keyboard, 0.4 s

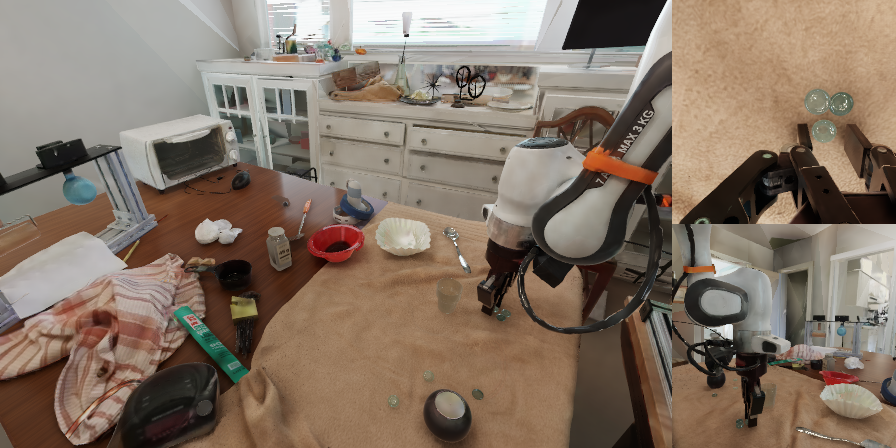R 310 507 488, 0 100 0, -76 0 -66, 32. Camera 529, -2 52 85, 100 3 0

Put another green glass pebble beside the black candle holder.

> x32
